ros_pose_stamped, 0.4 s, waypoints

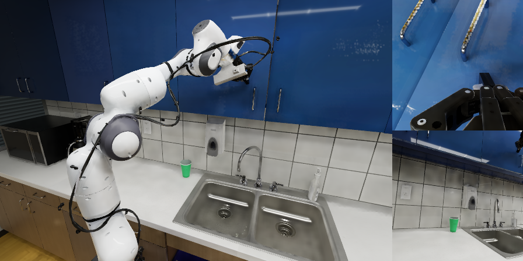R 576 -320 750, 72 -40 -57, 20 90 -38, 0. Camera -361 -432 824, 88 34 -32, 36 -93 0
pose: {position: {x: 0.5763, y: -0.3205, z: 0.7498}, orientation: {x: 0.013, y: 0.885, z: -0.218, w: 0.411}}
gripper: {position: 0.0000}

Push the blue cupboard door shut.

pose: {position: {x: 0.5821, y: -0.3218, z: 0.7611}, orientation: {x: 0.015, y: 0.883, z: -0.215, w: 0.417}}
